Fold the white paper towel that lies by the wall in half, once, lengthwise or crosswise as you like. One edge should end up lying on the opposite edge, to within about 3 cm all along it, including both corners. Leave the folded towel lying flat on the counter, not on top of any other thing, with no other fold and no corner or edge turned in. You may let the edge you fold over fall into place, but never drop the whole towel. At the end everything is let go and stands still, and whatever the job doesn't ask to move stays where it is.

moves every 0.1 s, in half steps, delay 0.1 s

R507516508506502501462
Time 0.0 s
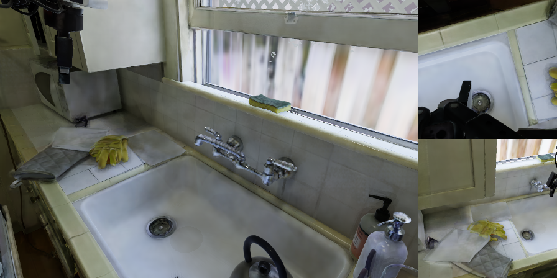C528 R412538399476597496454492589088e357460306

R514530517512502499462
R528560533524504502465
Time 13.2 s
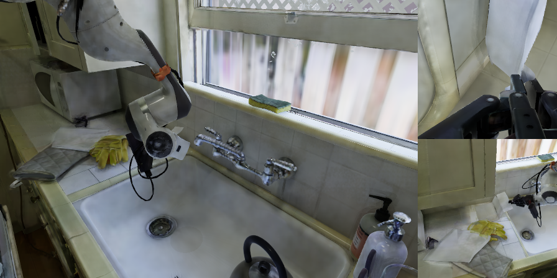C528 R455610468485545588464415537009e418481372

R500496487492510498491
R505500487494510499491
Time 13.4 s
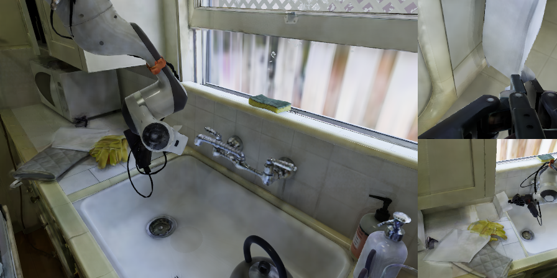C528 R455610468486546588463416539009e416480372

R504498488496510500491
R501496494496508500491
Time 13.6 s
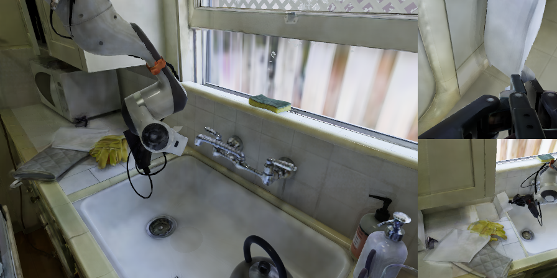C528 R456611467487547587464416540009e416480372

R497494496496506500491
R496492498
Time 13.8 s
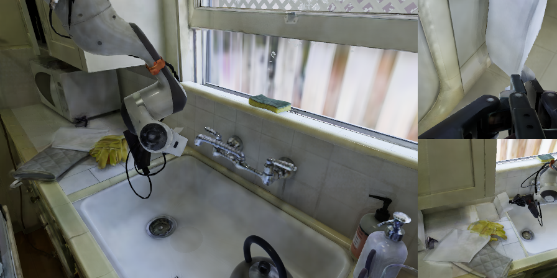C528 R456611467489548587464416541009e415479372

R498494499
R501496498
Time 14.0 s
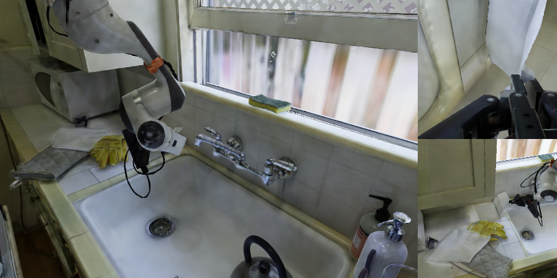C528 R455610467489549587464417542009e414478372

hold
hold
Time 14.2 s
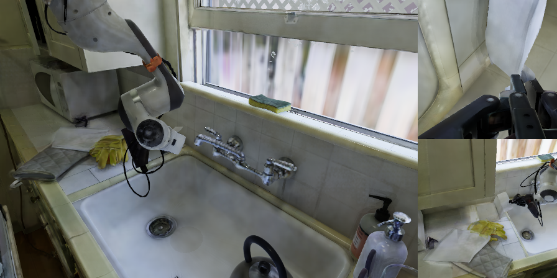C528 R455609466490549587464417542009e414478371

hold
hold
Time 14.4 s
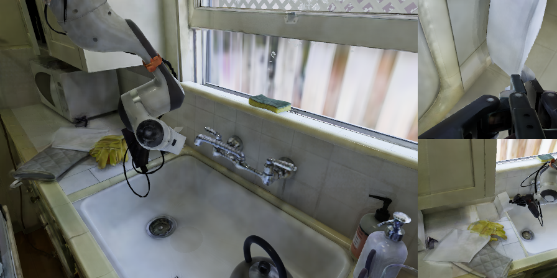C528 R456610466490549587464417543009e414478371

hold
hold
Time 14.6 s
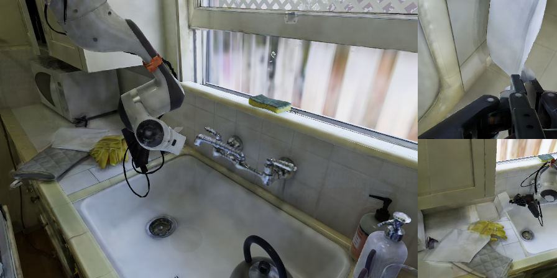C528 R456610466490549587465417543009e414478371

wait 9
R480480528491498491491
R460460553480498482491
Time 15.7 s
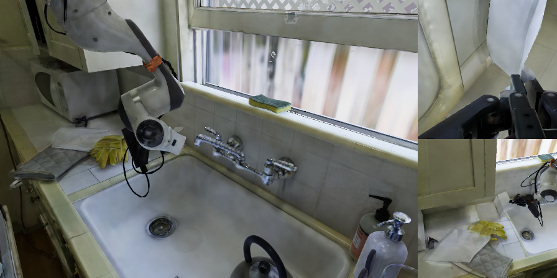C528 R455610467490549587464417543009e413478372

R442460573472498476492
R429462585471500473491
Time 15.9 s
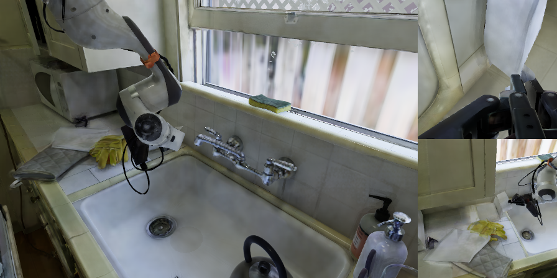C528 R451607473492557582458424549009e409477373

R442472569477502479491
R455506555478504481492
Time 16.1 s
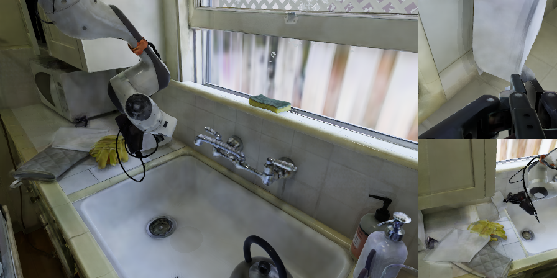C528 R446605478494561579454428552009e405476374

R468536546478504481491
R484544534483504484491
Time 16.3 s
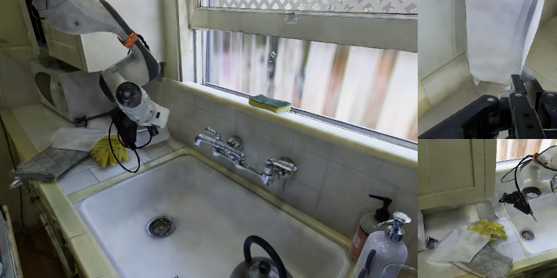C528 R442606482498566575451434557009e402477377

R486566535485504485491
R488582535487502486492
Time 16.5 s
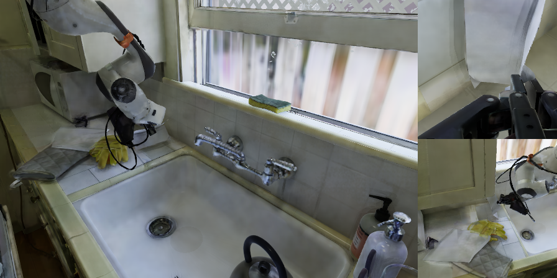C528 R440608484499568574450436559009e401479379

R495590527489502487492
R500592521492500489491
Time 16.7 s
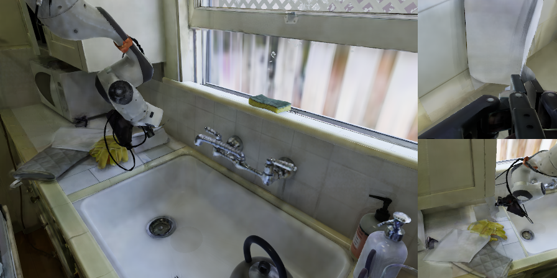C528 R438614486500570572450438560009e400483383

R504566518496500491491
R504540518498502492492
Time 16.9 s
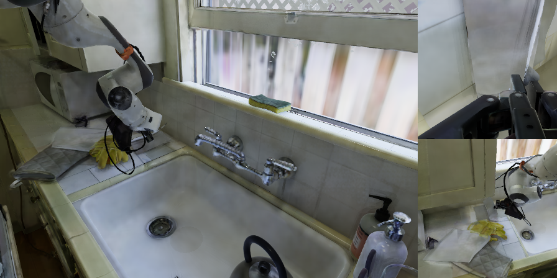C528 R437620487501571571449440561009e400486386

R489514537499502493514
R474500552499500493507
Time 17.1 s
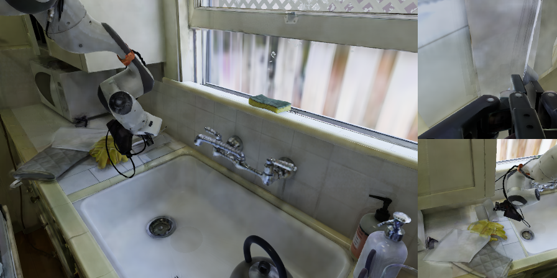C528 R437622488501571571449440561009e400489388

R464492558504500497519
R459490560506500501517
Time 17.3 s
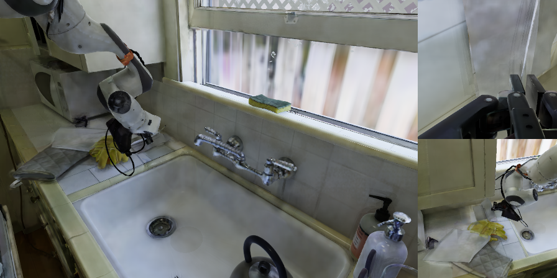C528 R434621493501570572448439560018e399490389

R460490558511502508524
R460488558514504512514
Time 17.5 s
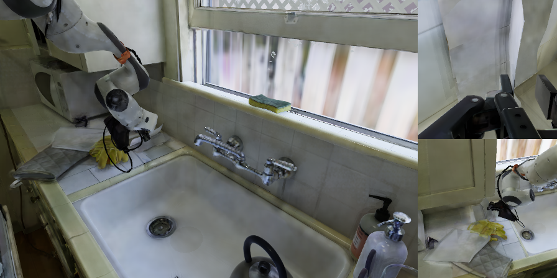C528 R430620497500568573449437559028e397490390

R462484559519504515522
R463482557520504518512
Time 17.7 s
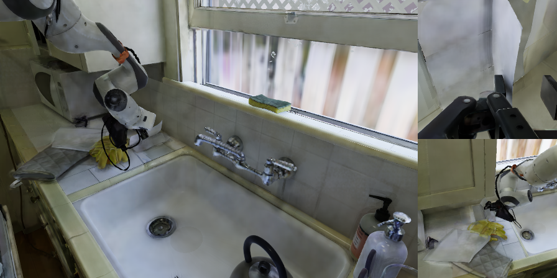C528 R427618501498565576451433556042e397491391

R468468539514502512508
R474454522508502506500
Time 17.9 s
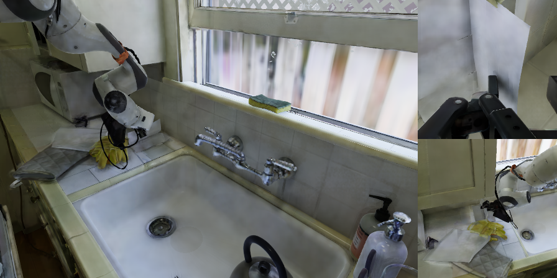C528 R424616505495561579454429553050e397491391

R482442491505502503500
R487432461
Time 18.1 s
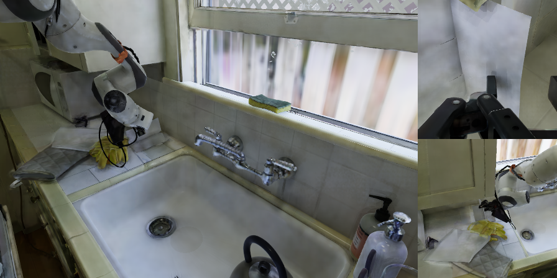C528 R424614506495560580455428552050e396490390

R492434426
R495442404
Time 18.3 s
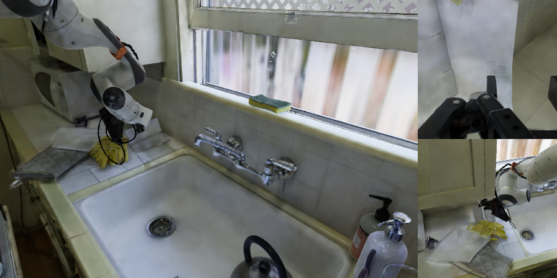C528 R423610504495560580455427552050e396487388

R500448398
R502458417
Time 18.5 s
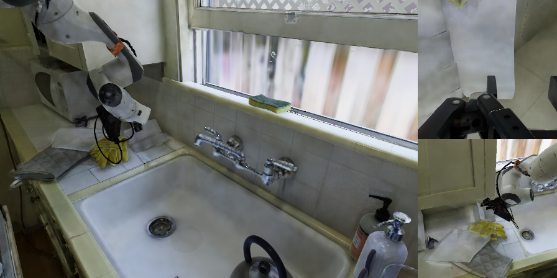C528 R423608498495561579456428553050e396483384

R502464428
R502470437
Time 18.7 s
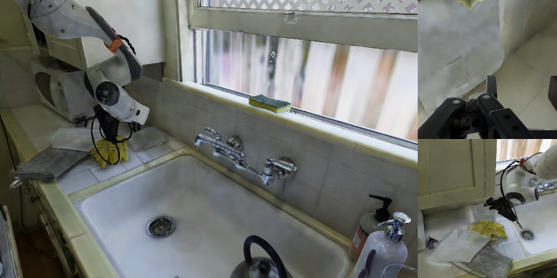C528 R424605492496561579457428554050e396479381

R501474444
R501474448
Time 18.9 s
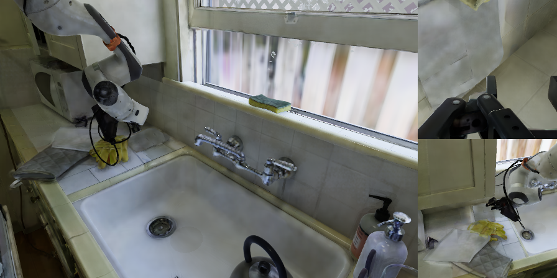C528 R424605490495561579457428554050e396477379

R501476455
R501476460
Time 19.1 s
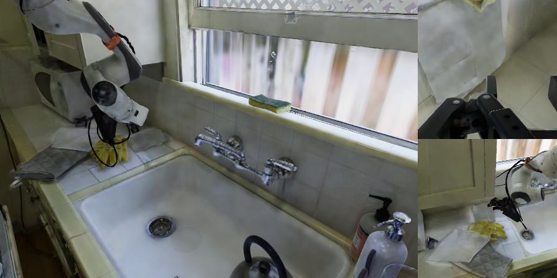C528 R424604488495561579457428554050e396476378

R501478464
R502478467
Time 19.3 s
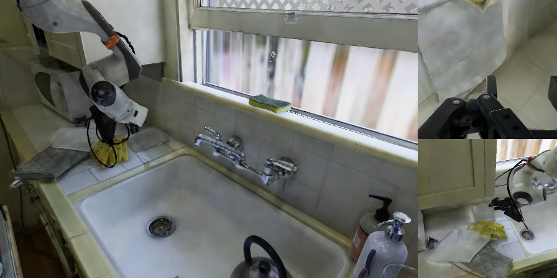C528 R424603486495561579457427554050e395475376

R502478467
R502480471
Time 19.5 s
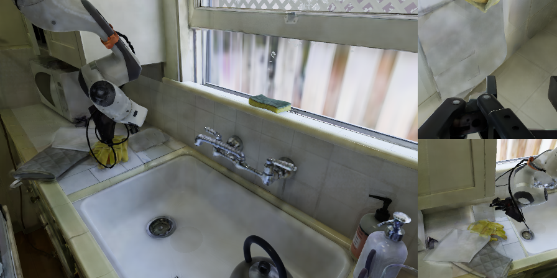C528 R425603484496561579457427554050e395474375

R502482476
R501484482
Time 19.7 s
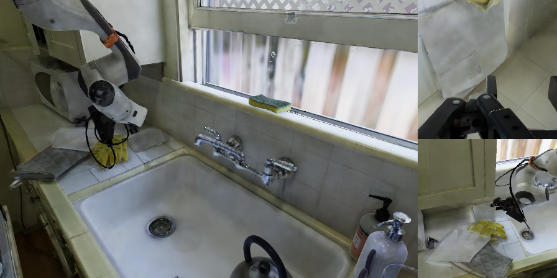C528 R425602483496561579457427554050e395473375

R500486484
R500488487
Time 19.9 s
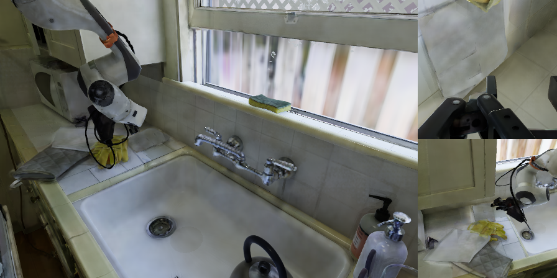C528 R425602483495561579457427553050e395473374

R502488488
R502490492
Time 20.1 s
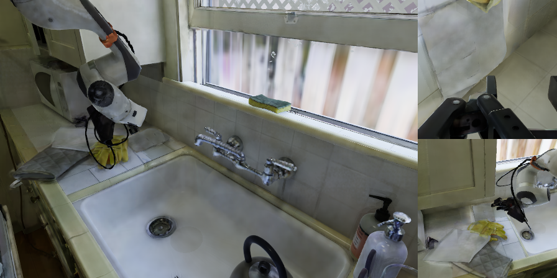C528 R425601482495560580456427552050e395472373

R500494496
hold
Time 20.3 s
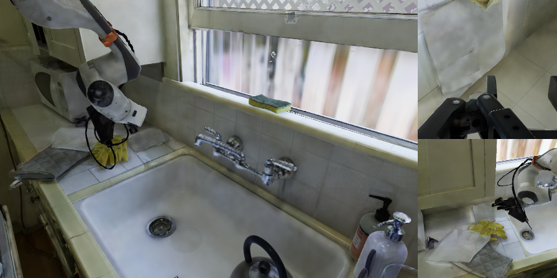C528 R425600481495560580455427552050e395471372

hold
R501502503
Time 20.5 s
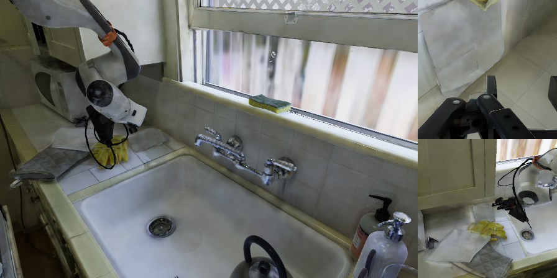C528 R425600481495560580455427552050e395471372

R501504503
R500504504
